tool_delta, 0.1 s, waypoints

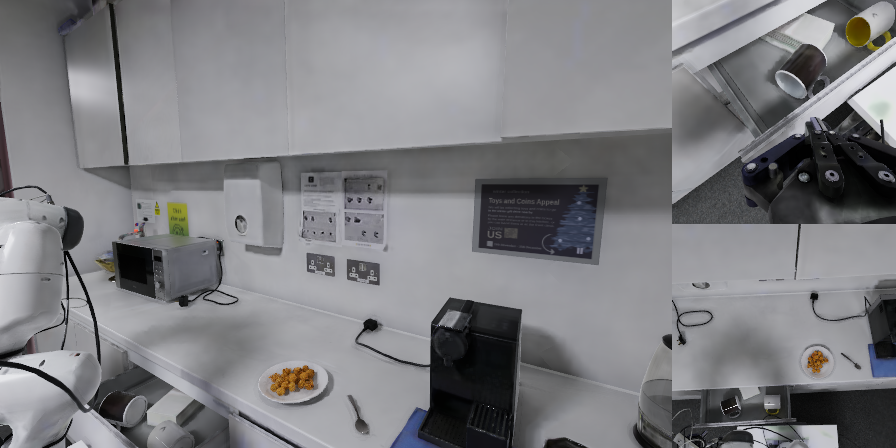R -850 588 897, 62 74 26, 34 4 -94, 0. Camera 562, 0 14 99, 100 1 0

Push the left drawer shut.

R459515554506499487499
